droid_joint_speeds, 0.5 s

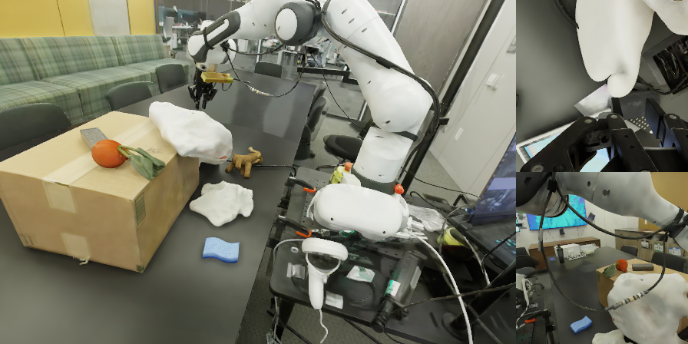R joints -20 51 -10 -71 12 129 1, 712 -343 275, 14 -2 -99, 55 83 6, 30. Camera 179 679 651, 18 -84 -52, -95 -29 14

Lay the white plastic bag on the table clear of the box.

[-0.07, 0.17, 0.07, 0.06, 0.06, 0.09, -0.07, 0.00]
